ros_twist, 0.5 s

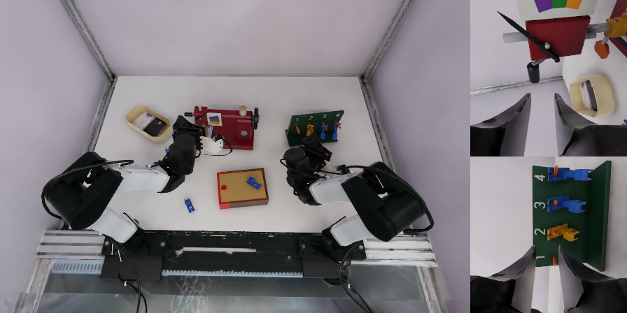R 329 -268 120, 78 -60 -16, -24 -6 -97, 24. L 368 171 165, 98 -4 -20, -20 2 -98, 26. Camera -147 -22 874, 48 2 -88, 2 -100 -1

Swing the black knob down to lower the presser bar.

right_twist: {linear: {x: 0.000, y: 0.000, z: 0.000}, angular: {x: 0.00, y: 0.00, z: 0.00}}
right_gripper: {position: 0.023}
left_twist: {linear: {x: 0.002, y: -0.001, z: 0.001}, angular: {x: -0.01, y: -0.01, z: 0.00}}
left_gripper: {position: 0.027}
